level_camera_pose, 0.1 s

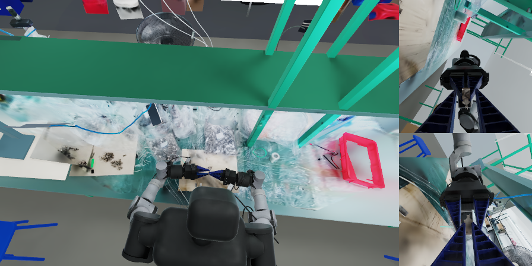R 91 1222 330, -100 -1 9, 4 -91 42, 11. L 74 1228 345, 100 7 6, 4 -90 43, 30. Camera 1367, 2 89 45, 100 -2 0
R523806333400499509504409542011 L518807336600507506504410543030

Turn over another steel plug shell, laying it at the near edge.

R523806333400500509504409542000 L518807336600508506504410543026
